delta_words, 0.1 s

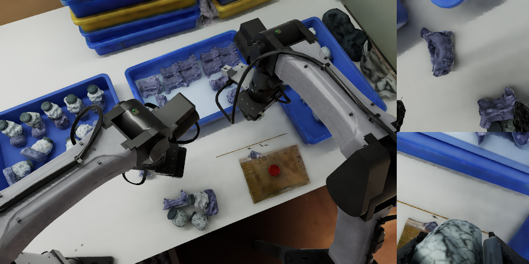R 144 592 277, 3 100 -4, 74 0 67, 51. L -103 585 135, -10 99 4, 99 10 -12, 90. Camera 702, 0 94 35, 100 0 0

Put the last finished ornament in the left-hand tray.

R right 33 up 22 away 22 tipaway 4 ccw 2 tipleft 1 close 7 L right 27 up 5 near 22 ccw 4 tipleft 2 open 1
